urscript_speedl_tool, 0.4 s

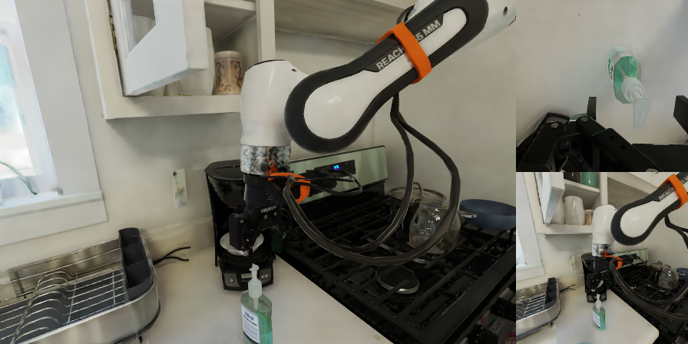R -2 268 434, -6 100 -1, -74 -5 -67, 74. Camera 465, -1 23 97, 100 4 0

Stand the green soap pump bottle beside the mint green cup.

speedl(in_tool([-0.006, 0.001, 0.094, 0.05, 0.03, 0.04]), a=5)
rq_move(103)
